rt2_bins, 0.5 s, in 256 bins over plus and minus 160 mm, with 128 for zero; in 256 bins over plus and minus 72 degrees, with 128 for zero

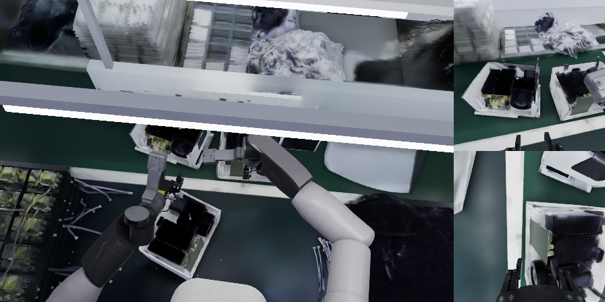R 557 -27 143, 22 5 -98, 98 3 22, 47. L 476 199 206, 78 -13 -62, -15 -99 2, 40. Camera 44 12 1291, 44 2 -90, 9 -100 2

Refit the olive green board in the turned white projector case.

0 138 129 122 128 127 127 86 128 128 128 128 128 128 108
